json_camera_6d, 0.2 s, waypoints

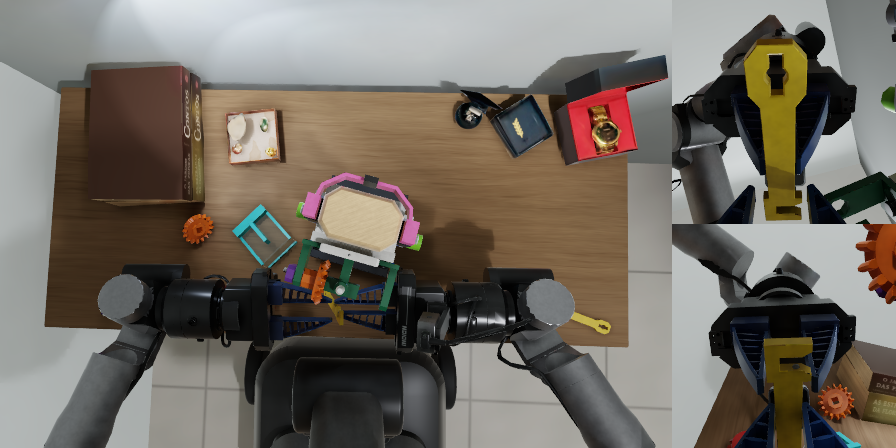R 11 124 690, -100 -1 4, 0 -98 -20, 13. L -19 126 675, 100 1 -4, 0 -98 -20, 26. Camera 858, -4 -6 -100
{"right": {"position": [0.011, 0.124, 0.690], "rotation": [-0.039, 0.198, -0.980, 0.003, -0.980, -0.198], "gripper": 0.013}, "left": {"position": [-0.019, 0.126, 0.675], "rotation": [0.040, -0.198, 0.979, -0.002, -0.980, -0.198], "gripper": 0.026}}

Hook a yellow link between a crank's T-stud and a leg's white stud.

{"right": {"position": [0.011, 0.123, 0.690], "rotation": [-0.039, 0.198, -0.979, 0.003, -0.980, -0.198], "gripper": 0.000}, "left": {"position": [-0.013, 0.127, 0.674], "rotation": [0.043, -0.196, 0.980, 0.000, -0.981, -0.196], "gripper": 0.026}}
